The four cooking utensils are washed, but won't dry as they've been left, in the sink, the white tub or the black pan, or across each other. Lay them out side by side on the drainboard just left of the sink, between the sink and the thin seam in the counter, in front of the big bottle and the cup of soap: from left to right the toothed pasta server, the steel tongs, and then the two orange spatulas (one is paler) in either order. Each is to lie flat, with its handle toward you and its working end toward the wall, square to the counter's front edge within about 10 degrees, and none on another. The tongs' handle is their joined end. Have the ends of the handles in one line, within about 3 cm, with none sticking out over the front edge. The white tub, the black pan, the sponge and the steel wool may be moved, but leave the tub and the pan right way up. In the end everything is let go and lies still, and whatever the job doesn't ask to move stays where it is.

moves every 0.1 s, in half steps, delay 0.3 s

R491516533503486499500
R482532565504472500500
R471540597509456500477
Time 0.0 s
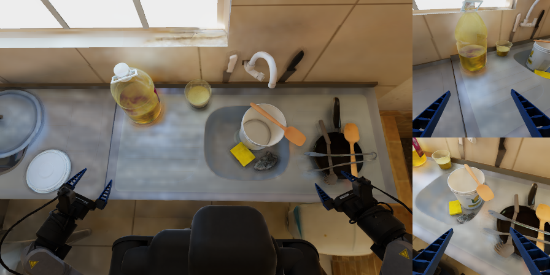C572 R601704280468559574592499540101e602681172 L399702285537527589592501461101e414712185

R464542618510448498477
R452530623508444493469
R447518621509442486480
R439494615495464473471
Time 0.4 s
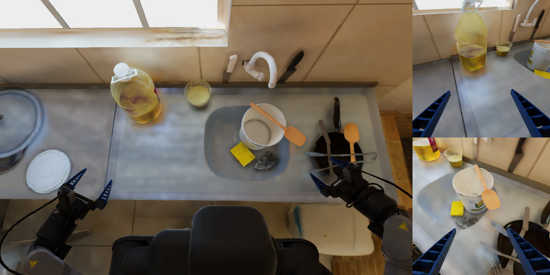C572 R598710292455557569582496557091e610683183 L399702285537527589592501461101e414712185

R433474608482486463480
R439466577482496463482
R457468553482506467491
R461472539482508472500
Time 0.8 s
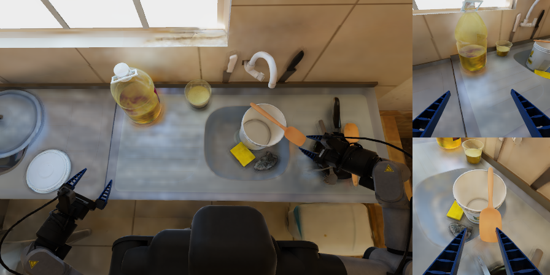C572 R586715319442565549557489582047e622675218 L399702285537527589592501461101e414712185

R462468537486508473500
R457470544485510475500
R453474546481510475500
R455492543485506480500
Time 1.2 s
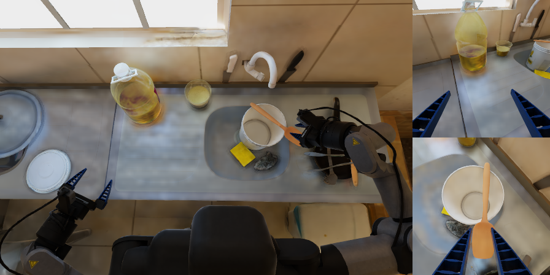C572 R578711329462584539559489580034e620661239 L399702285537527589592501461101e414712185

R461508539489506486500e451480570
R480512519493504492500e476478533
R494498508
hold
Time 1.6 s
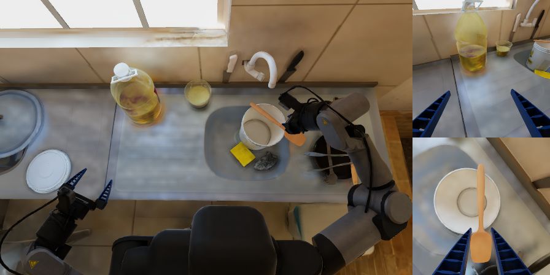C572 R570709337479593530563489577034e610662259 L399702285537527589592501461101e414712185

hold
hold
R497528505499500497500
R495558511497502496500
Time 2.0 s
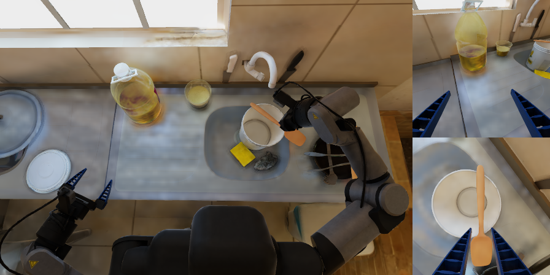C572 R569710338482594529564489576034e608660263 L399702285537527589592501461101e414712185

R492572507
R496570509e496508505
R499554506e498498504
R504536502
R501520503
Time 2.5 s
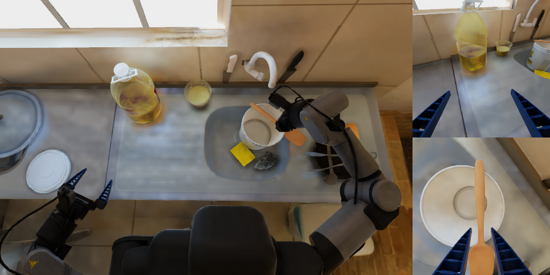C572 R568719340484595528564488576034e606663264 L399702285537527589592501461101e414712185

R499516502
R500510500499500497466
R500506500499500497466e499484502
R498504499500500500481e500480500
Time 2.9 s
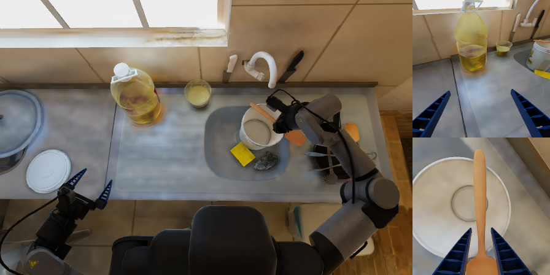C572 R568727342484595528564489576034e606664264 L399702285537527589592501461101e414712185

R503502499500500500483
R503500499500500500483
R500498500500500500483
R500478500
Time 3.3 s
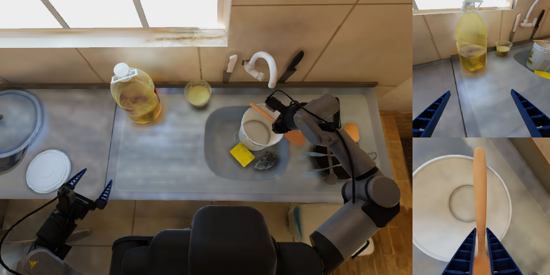C572 R567728342484595528564488576018e606662265 L399702285537527589592501461101e414712185

R500458500
R496434500500496500490
R490424498500492500490e495454502
R493448501e498466499
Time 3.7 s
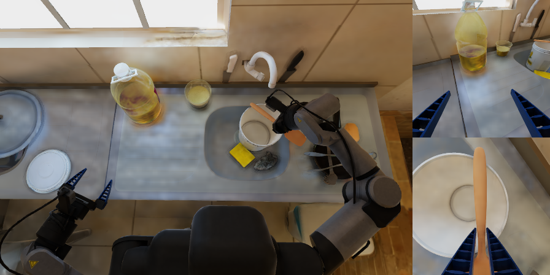C572 R567726341485595527564489576018e606660265 L399702285537527589592501461101e414712185

R503480504
hold
hold
hold
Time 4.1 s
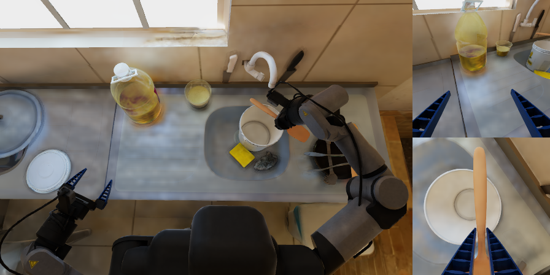C572 R566715341483595527562489578018e605655265 L399702285537527589592501461101e414712185

hold
R467494486501476498490
R429488473501450498490
R393486460500430500490
R382486455498420499490
R375492451498416499490
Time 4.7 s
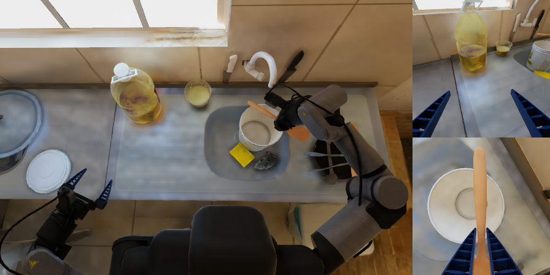C572 R562715339481595525551488585018e604655266 L399702285537527589592501461101e414712185

R374494453500416500490e444490542
R375504451500416500490e435488544
R379512456502416496490
R379524451500416496490
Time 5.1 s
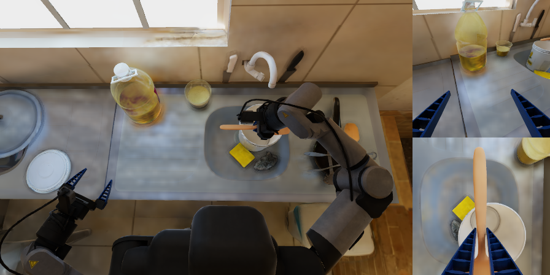C572 R538713329472596509494489599018e596656273 L399702285537527589592501461101e414712185

R376530450501416498490
R377540450500418500490
R379546451501418498490e378508528
R384558451501420498490e370508518
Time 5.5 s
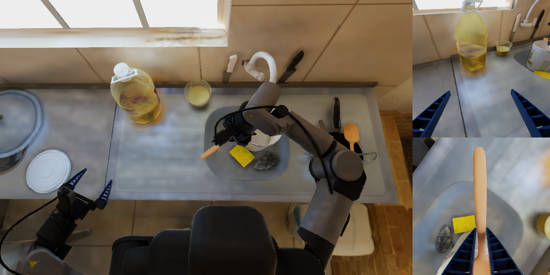C572 R513716320473596492436488576018e579656282 L399702285537527589592501461101e414712185

R386566455501424498490
R418578468501446498490
R445584476501466498490
R477570489498484499490
